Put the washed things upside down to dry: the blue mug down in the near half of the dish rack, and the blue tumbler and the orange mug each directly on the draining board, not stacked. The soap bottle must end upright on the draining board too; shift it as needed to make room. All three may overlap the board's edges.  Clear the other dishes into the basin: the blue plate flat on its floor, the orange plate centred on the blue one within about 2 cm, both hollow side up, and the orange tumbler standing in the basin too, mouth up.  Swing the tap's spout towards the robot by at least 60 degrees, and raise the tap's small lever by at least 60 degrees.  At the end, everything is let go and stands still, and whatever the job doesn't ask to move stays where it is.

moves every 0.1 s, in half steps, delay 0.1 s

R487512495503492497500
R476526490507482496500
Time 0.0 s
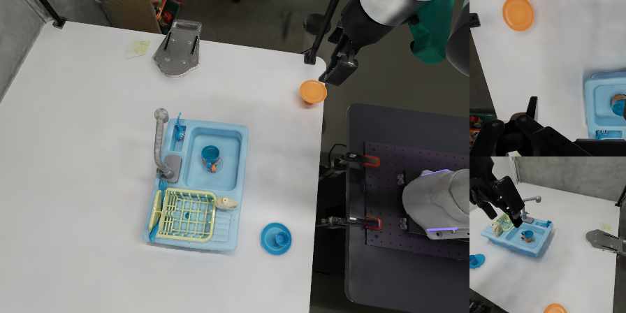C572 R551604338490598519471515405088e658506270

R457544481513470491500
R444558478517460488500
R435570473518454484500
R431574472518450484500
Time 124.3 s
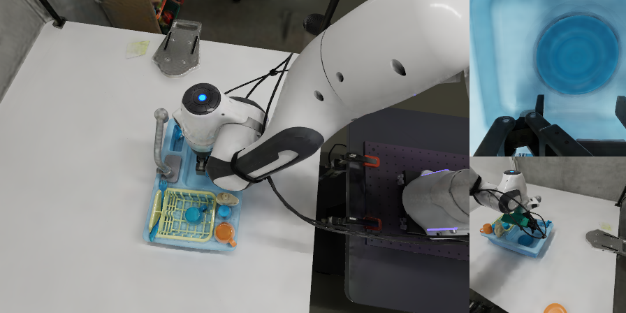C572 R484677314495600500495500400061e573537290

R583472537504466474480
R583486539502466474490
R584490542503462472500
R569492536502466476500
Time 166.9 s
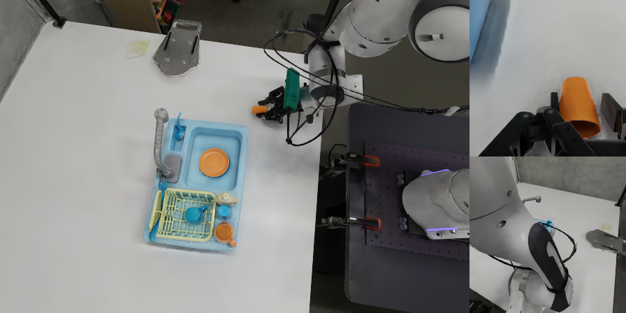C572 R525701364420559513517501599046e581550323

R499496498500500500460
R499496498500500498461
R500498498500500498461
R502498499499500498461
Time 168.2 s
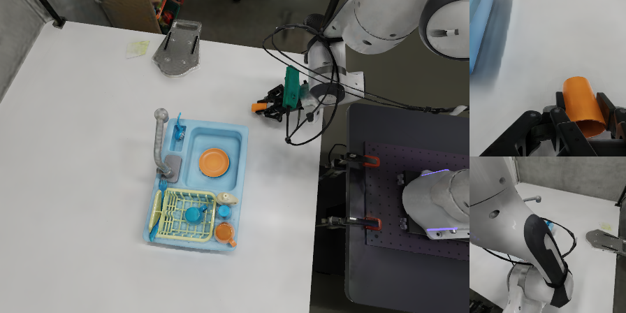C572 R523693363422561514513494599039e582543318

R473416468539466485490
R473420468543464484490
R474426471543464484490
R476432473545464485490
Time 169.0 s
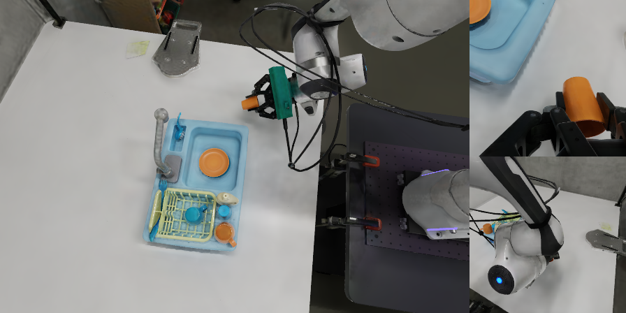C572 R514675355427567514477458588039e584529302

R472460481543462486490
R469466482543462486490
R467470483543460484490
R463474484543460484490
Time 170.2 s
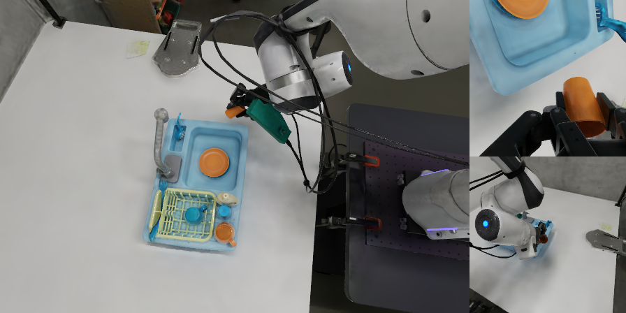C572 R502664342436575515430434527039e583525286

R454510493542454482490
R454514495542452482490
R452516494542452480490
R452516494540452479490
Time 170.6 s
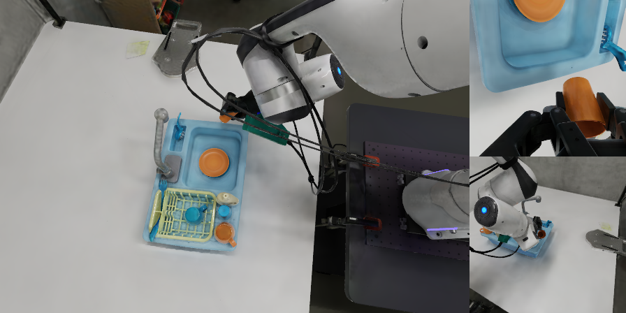C572 R497663338439578515421439496039e580526281

R450516494540452481490
R450518494540452481490
R452520494540450481490
R452522494540450481490
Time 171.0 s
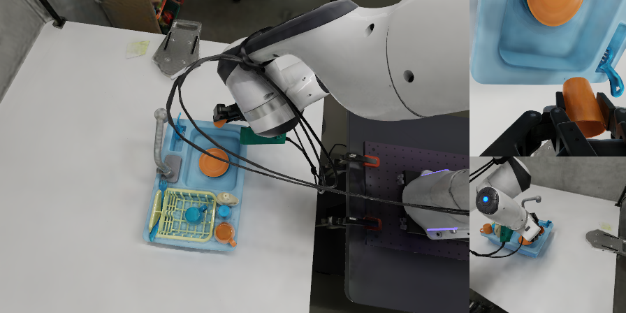C572 R493663335442580515420447472039e578528278

R450524494540450481490
R450526494538450481490
R451528492538450481490
R449530491538448481490
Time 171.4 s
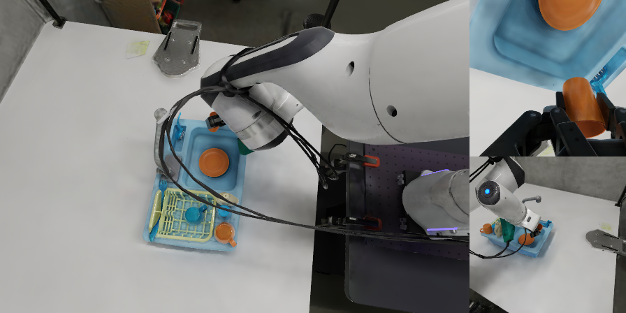C572 R488664332446583515425460447039e575531274

R450534487538448481490
R450538487536448480490
R450540485536448480490
R451544483534448480490
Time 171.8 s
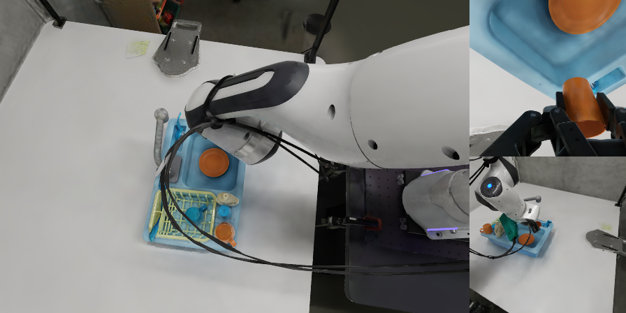C572 R482666329449585516437477426039e572535271

R451546481534448480490
R454554484530452481490
R458562485527456484490
R467570492519468488490
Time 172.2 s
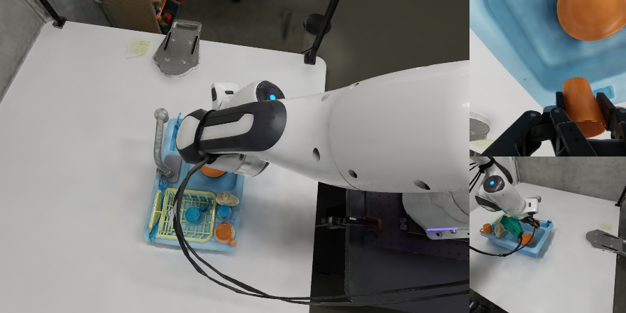C572 R477670326453587517454492412039e569540268

R476572498515478491490
R481570503510484494490
R482556506507488496490
R482550506505490497490
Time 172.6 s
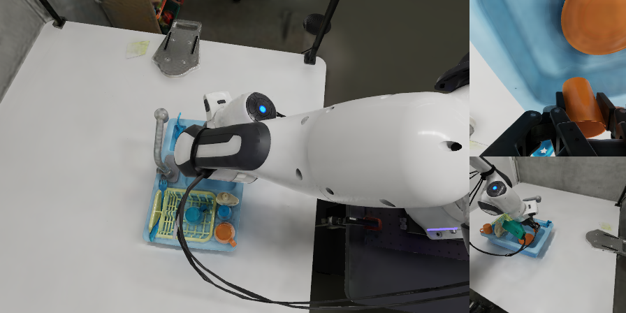C572 R476677325455587518460498408038e566545267

R483544504504492499490
R484542504504494501490
R486544505502494500490
R486544505502494499490
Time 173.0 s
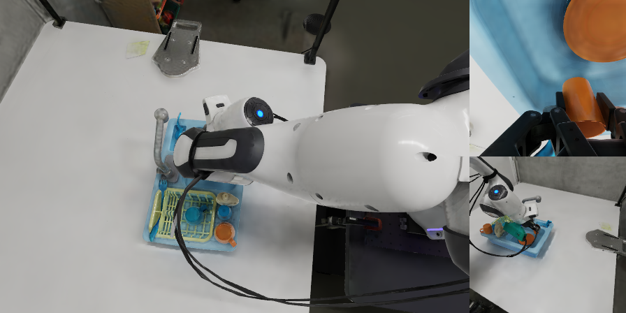C572 R476680325455587518460499408038e564548266

R486544505502494499490
R486540505502494499490
R487536503502494500490
R486530505502494500490
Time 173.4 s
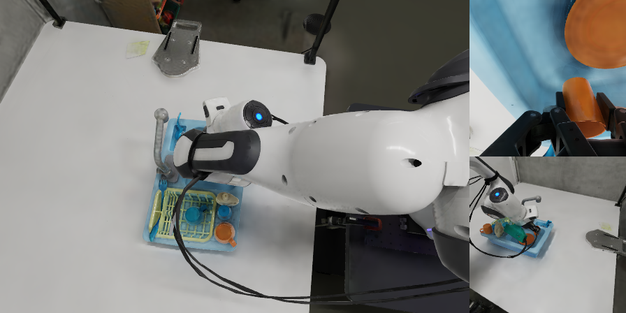C572 R476682325455587518460499408038e563550266

R486526505502494500490
R486524505502494500490
R487524503502494500490
R491522504
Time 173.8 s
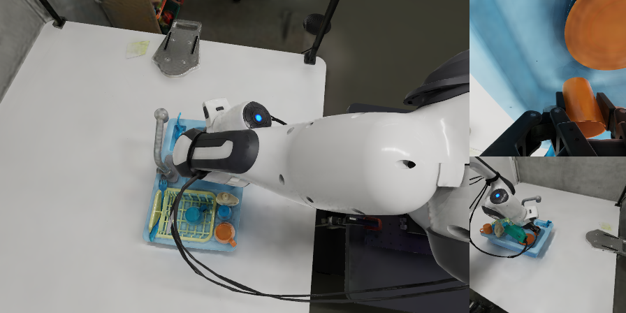C572 R475684325455587518462499408038e563552267

R493516504
R495510503
hold
R499498498
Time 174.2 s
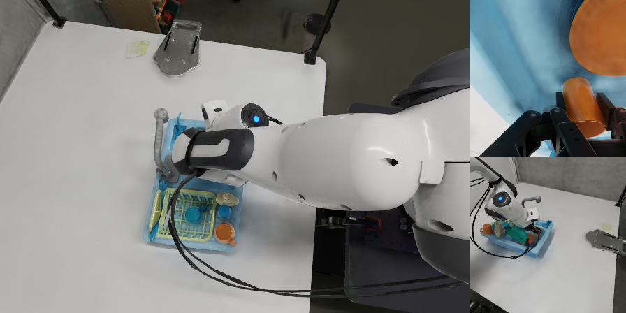C572 R474686326454587518463500407038e562554268

R501494496
R503494497
R503496497
R503496497
R505496497
R503496497
R503496497
R503496497
R505502497
R505508495
R505512495
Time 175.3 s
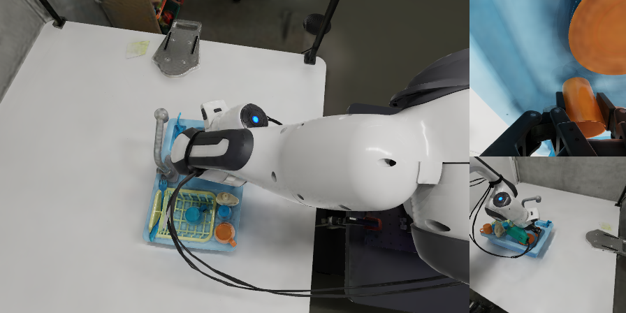C572 R474686326454587518463499407038e562554268

R505514497
R504514499
R504516499
R502516500
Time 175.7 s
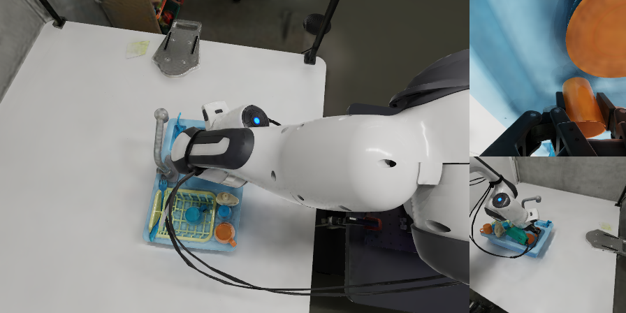C572 R474686325454587518462499407038e562554268

R502516500
R502514500500498500515
R501514502500498500515
R500512502502498500515
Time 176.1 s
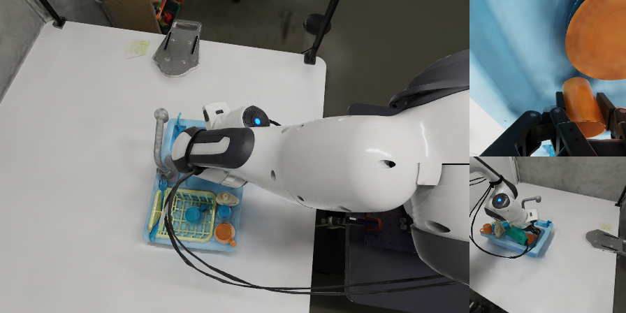C572 R475687325454587518462499407044e561554267

R498512501500498500510
R497510503
R495508503
R493504504
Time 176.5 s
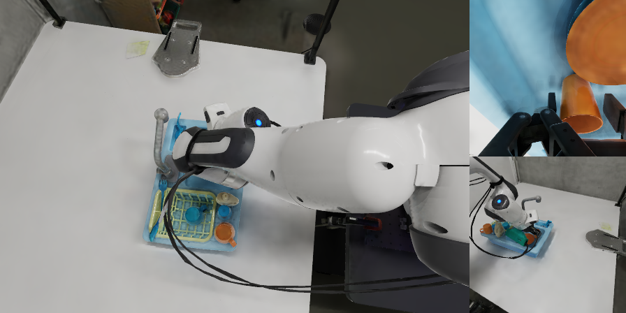C572 R475688325454587518463500407054e561555267

R493502502
R494500500
hold
hold
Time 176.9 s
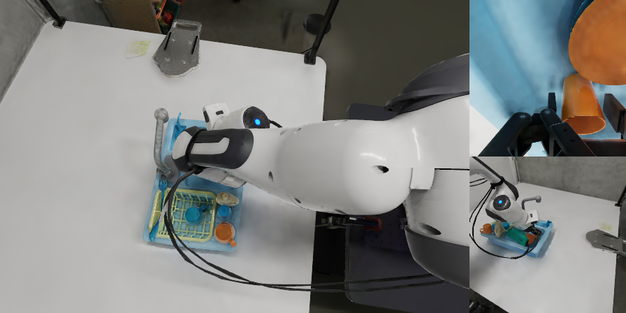C572 R474688325454587518464499407054e561555267

R505480497
R511462497
R514434495
R519410490
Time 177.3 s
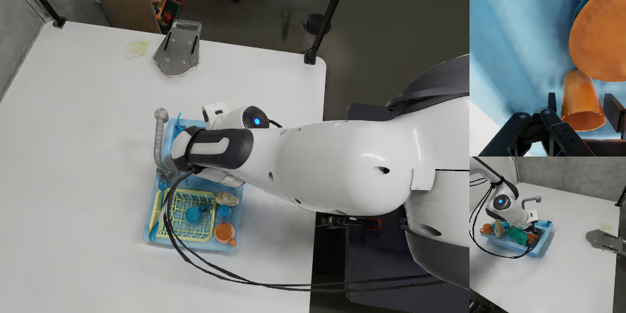C572 R473685326453586518464500407054e562552267

R523388489499500498500
R528374486497500495500
R524358485494492490464
R521348481489488485464
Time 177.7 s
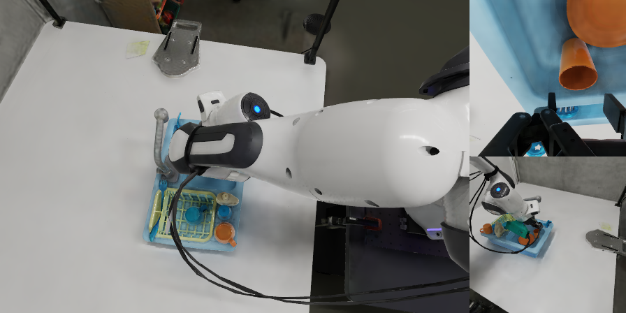C572 R471668327453587517467501406046e568542266

R518342476484480482467
R519338472479478478477
R515340473477474476487
R508340475475470475500
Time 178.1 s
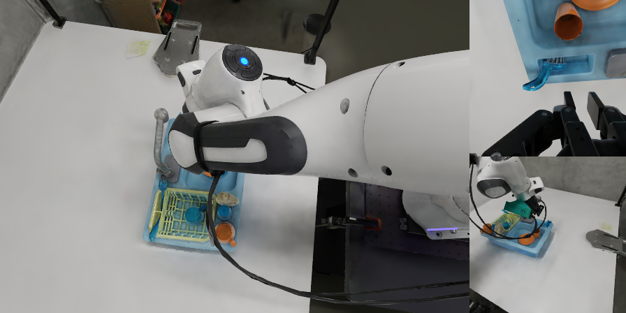C572 R468645325460592504480496402018e576530266

R493354478473466477500e550444556
R478364482472462479500e523472566
R462396488472460481500
R450422494472460481500
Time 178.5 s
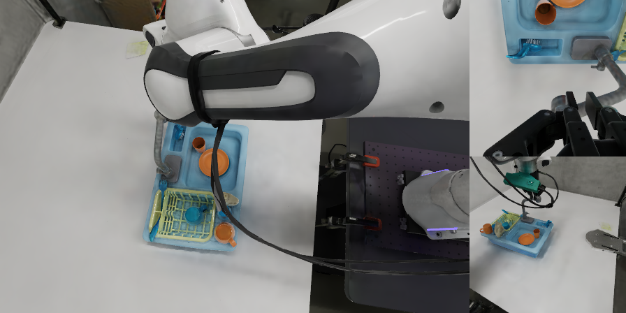C572 R465625321470594482499481402018e579527273

R435462496473456483500
R421496503475454483500
R418542508483462487500
R415574510486472490500
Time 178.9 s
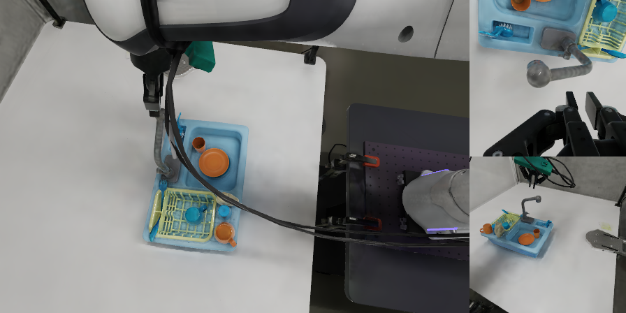C572 R457619319481592466515468406018e573535282

R422586507489480493500
R436574507493486496500
R454560509496490499500
R470544511
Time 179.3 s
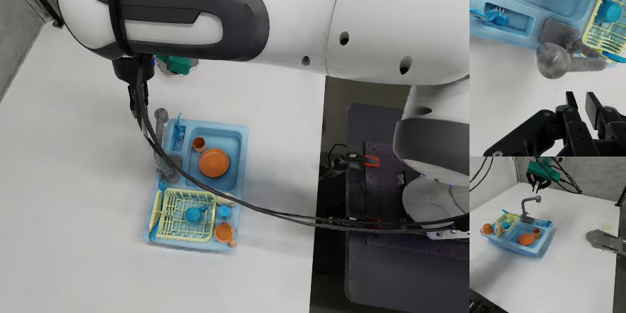C572 R449632318487591460522464410018e564551289

R481534512
R487526509
R491522510
R493518511
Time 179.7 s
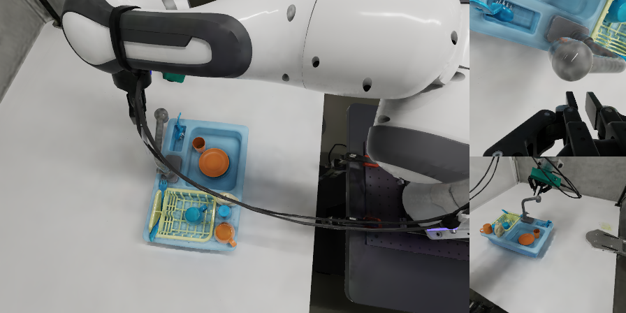C572 R446638318488591460524464410018e562558291

R493518511
R493518513
R493518513
R493514513
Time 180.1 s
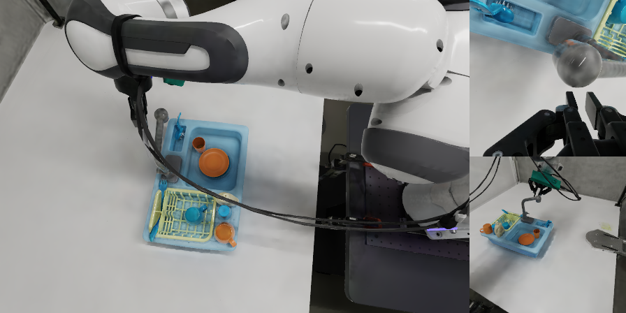C572 R446640318488591460524464410018e561559292

R493510513
R493504513
R493500513
R495500513
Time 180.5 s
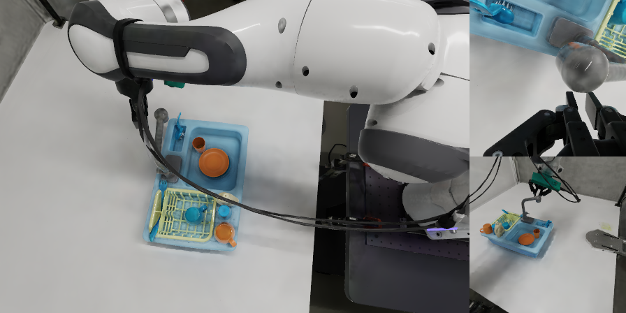C572 R446641318488591459524463410018e561560292

R495500511
R496502507
hold
hold
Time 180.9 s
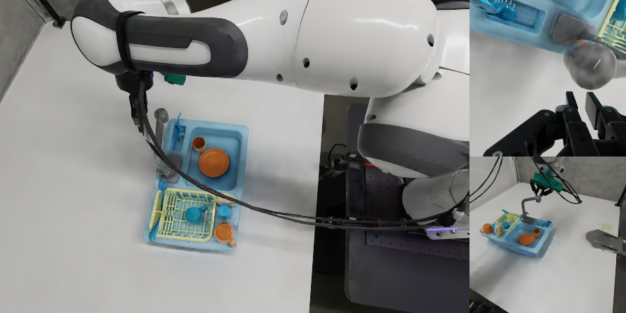C572 R445641319486590459524462410018e561561294

hold
R504502501
R504502501
R504500501
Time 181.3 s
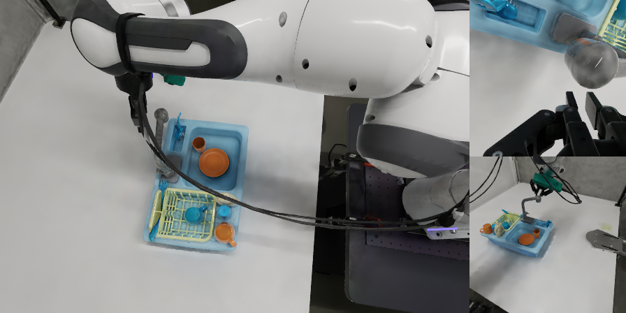C572 R445641319486590459524463410018e561561294

hold
hold
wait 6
R518500501
R534500502
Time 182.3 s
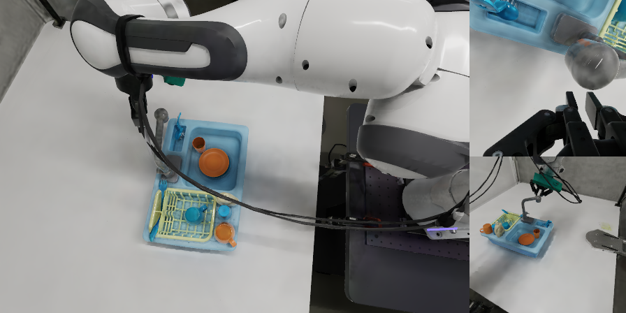C572 R445641319487590460524463410018e561560293

R562500499
R588496495
R603492483
R613488469
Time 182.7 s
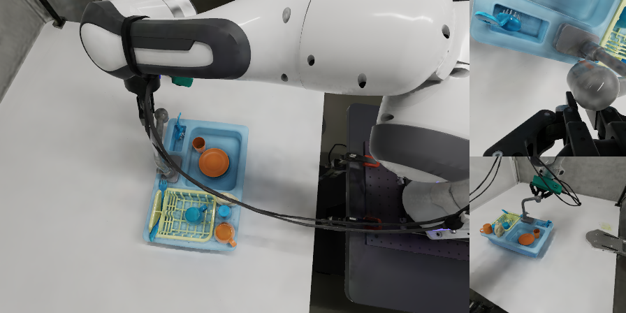C572 R451643320487591461523464409018e564553290

R614488450
R613490438
R588490446
R580492446
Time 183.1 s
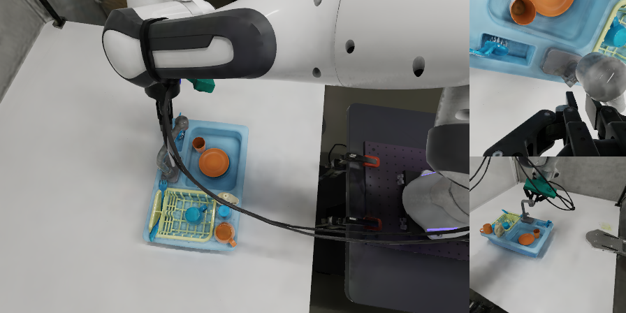C572 R463643314487591461522464409018e569541283

R568494449
R563494454
R550492465e537452491
R541490469e534460494
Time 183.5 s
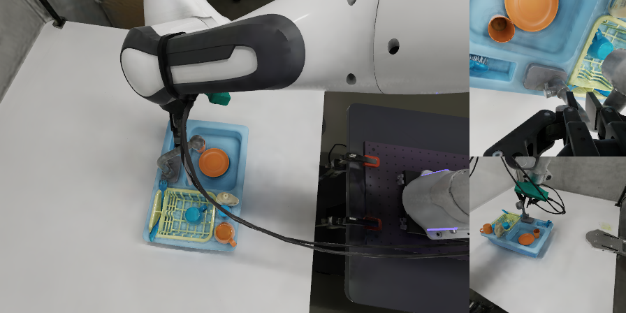C572 R470643308488591461522464409018e573534279

R532488471
R526488469
R522488469
R520490470
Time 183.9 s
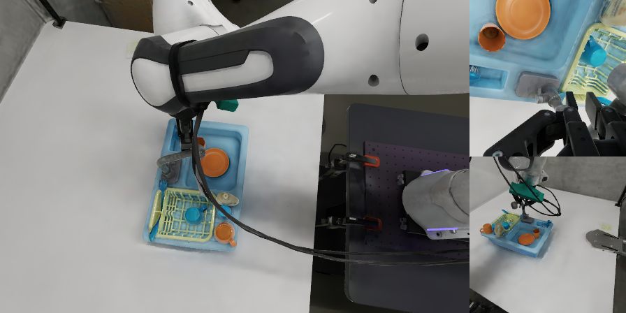C572 R473644305488591461522464410018e576531278

R518490471
R517490473
R514488477
R513488483
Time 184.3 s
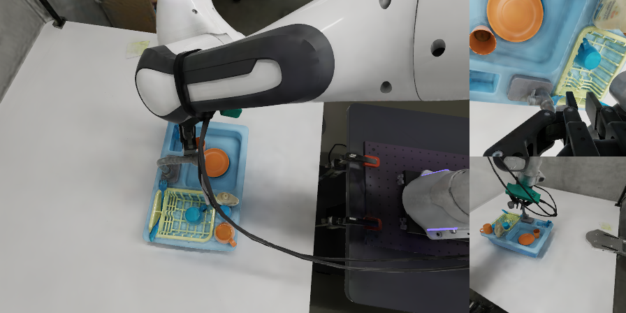C572 R474644302488591461523464410018e577529277

R509486488
R508486492
R506486493
R505488495
